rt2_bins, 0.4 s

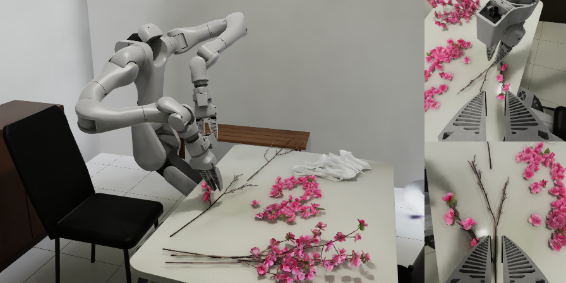R 395 -248 65, 30 28 -91, 93 -28 23, 22. L 315 -118 191, 28 -36 -89, -93 -35 -15, 39. Camera 908 -1736 831, -32 88 -34, 94 34 0

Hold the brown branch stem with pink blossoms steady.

0 130 130 121 128 128 128 208 128 128 128 128 128 128 171
